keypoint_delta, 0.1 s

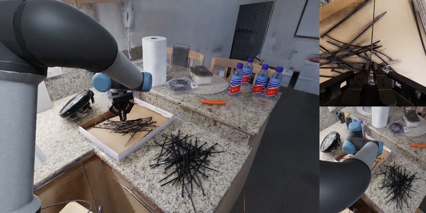R -187 533 778, 3 100 -3, -91 2 -41, 6. Camera 619, 0 51 86, 100 0 0

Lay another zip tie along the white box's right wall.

R561501498502499485509500509
